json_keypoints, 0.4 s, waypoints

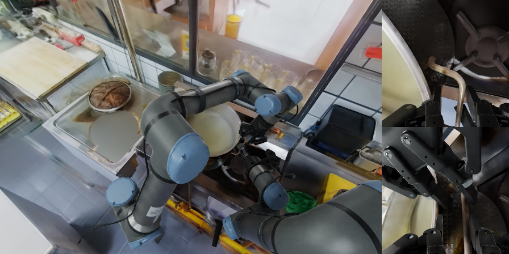R 436 0 195, 66 62 -42, 0 -56 -83, 32. L 473 -1 191, -32 31 -90, 2 -94 -33, 32. Camera -88 -62 1006, 50 31 -81, 53 -85 0
{"right": {"points": [357.2, -75.4, 246.0, 435.9, 14.1, 216.6, 436.0, -15.0, 173.8]}, "left": {"points": [511.2, -37.8, 299.0, 473.9, -25.7, 182.6, 472.8, 23.7, 199.9]}}

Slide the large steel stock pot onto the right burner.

{"right": {"points": [356.5, -75.9, 233.8, 435.1, 13.5, 203.9, 435.0, -15.8, 161.1]}, "left": {"points": [511.4, -38.2, 298.9, 473.9, -25.9, 182.6, 472.8, 23.5, 199.9]}}
